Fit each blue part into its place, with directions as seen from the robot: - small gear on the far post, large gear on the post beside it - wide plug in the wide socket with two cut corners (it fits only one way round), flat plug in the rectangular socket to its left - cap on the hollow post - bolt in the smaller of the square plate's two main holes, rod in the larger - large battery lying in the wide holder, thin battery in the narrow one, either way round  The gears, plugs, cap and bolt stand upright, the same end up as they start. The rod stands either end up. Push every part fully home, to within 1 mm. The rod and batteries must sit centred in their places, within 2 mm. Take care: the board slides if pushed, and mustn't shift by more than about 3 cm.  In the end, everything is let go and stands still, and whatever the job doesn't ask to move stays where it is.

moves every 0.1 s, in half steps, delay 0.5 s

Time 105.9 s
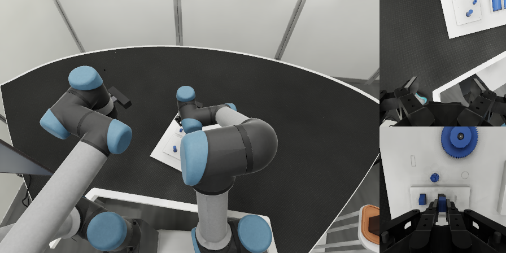C560 R495753395500600500589500455011 L431685354501600500574499433085

R500506498
hold
hold
hold
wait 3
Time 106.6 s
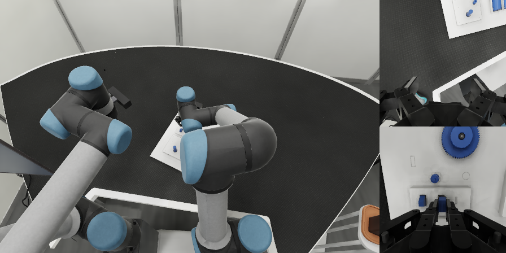C560 R495754395500600500589500455011 L431685354501600500574499433085

hold
R500500500
R500502500
R500504500
R500504500
R500506500
R500506500
R500506500
R500506500
R500506500
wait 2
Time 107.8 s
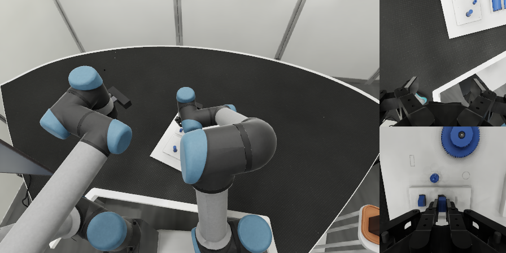C560 R495755395500600500589500455011 L431685354501600500574499433085

hold
R500504498
R500506500
R500506500
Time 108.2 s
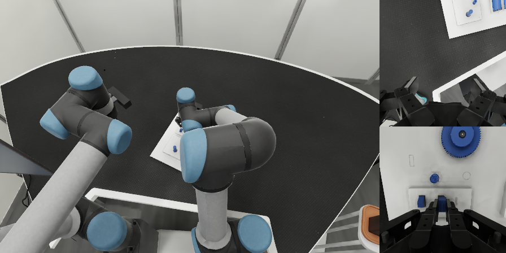C560 R495755395500600500589500455011 L431685354501600500574499433085

R500506500
R500504500500500500514
R500502500500500500510
R500500500500500500510
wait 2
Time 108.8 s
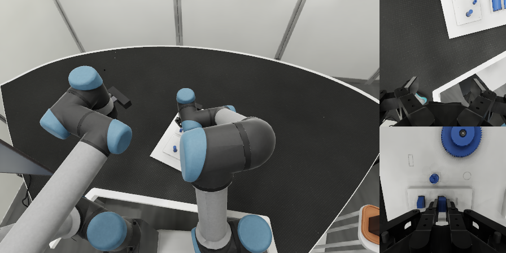C560 R495756395500600500589500455011 L431685354501600500574499433085

hold
hold
hold
hold
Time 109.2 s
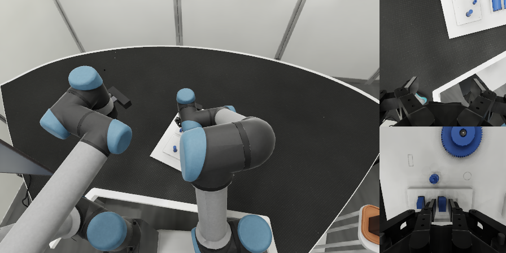C560 R495757395500600500589500455021 L431685354501600500574499433085

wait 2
R500488500
R500476500
R500466502
R499462504
R499470504
R499476504502500500540
R499482504502502500540
R499484506502502500540
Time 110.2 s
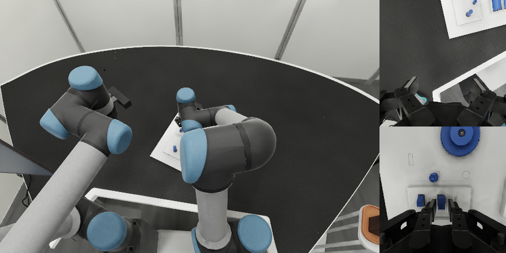C560 R495754395500600499589499455021 L431685354501600500574499433085

R501488506502500500540
R501492506502500500537
R501492506502500500525
R501494506502500500513
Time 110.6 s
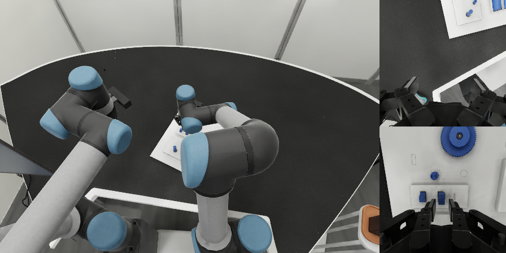C560 R495750394500600499589499455035 L431685354501600500574499433085

R501494506
R500496504
hold
hold
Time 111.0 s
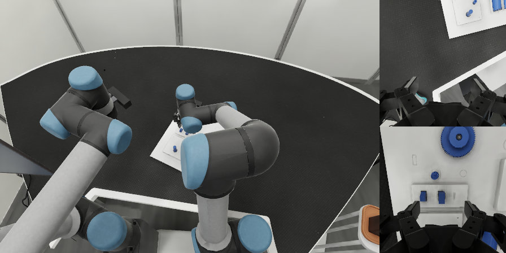C560 R495750395500600499589499455084 L431685354501600500574499433085

hold
hold
R503474496
R517412476
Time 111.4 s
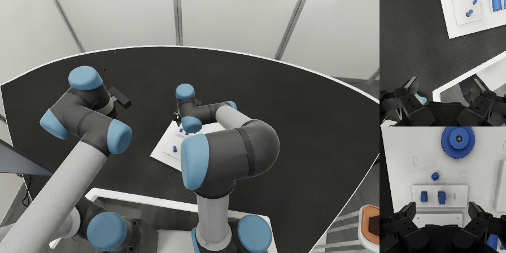C560 R495749395501600500589499455085 L431685354501600500574499433085

R534338445
R546296418
R545308406
R533368423
R517440460
R507486489
hold
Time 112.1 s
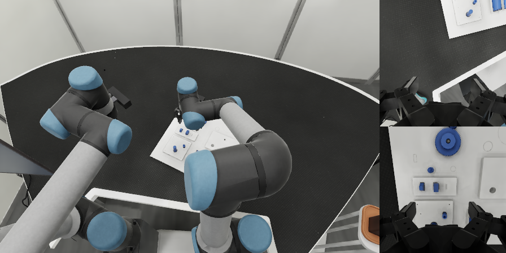C560 R500726387501600500590499455085 L431685354501600500574499433085

R502502500
R502502502
R502502502
R502502500
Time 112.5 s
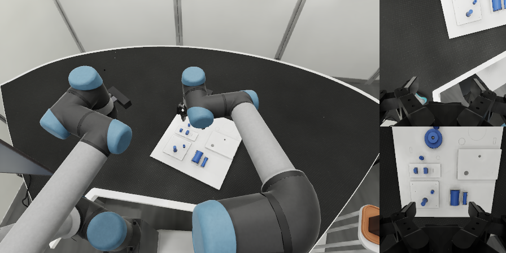C560 R503709377500600500590500455085 L431685354501600500574499433085

hold
hold
hold
hold
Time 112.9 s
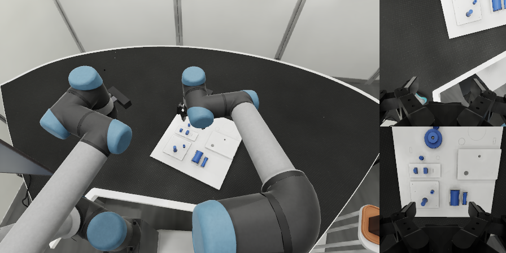C560 R504709377501600500589500455085 L431685354501600500574499433085

hold
hold
hold
hold
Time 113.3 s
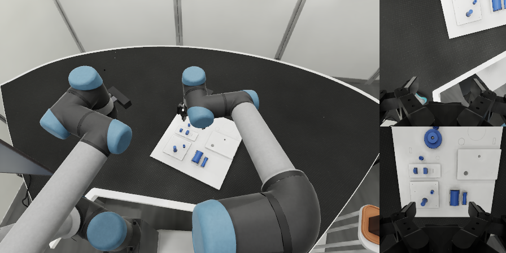C560 R504709377501600500589500455085 L431685354501600500574499433085

hold
hold
hold
hold
